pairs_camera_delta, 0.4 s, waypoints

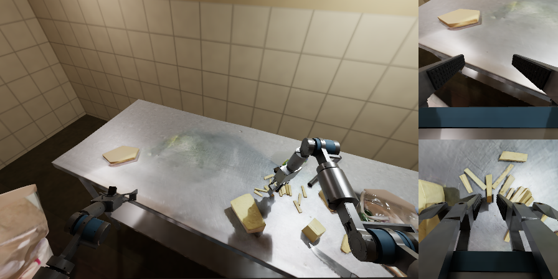R 306 245 947, -7 62 78, 89 -31 33, 32. L -386 240 927, 0 0 100, 100 1 0, 93. Base. Camera 863, -1 -73 -68

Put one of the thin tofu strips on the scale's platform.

R: position x=+0 y=+5 z=+8 rotation rx=+0.1 ry=-0.5 rz=-0.5 grip=-12 | L: position x=+0 y=+0 z=+0 | base forward=+0 left=+0 turn_left=+0.0
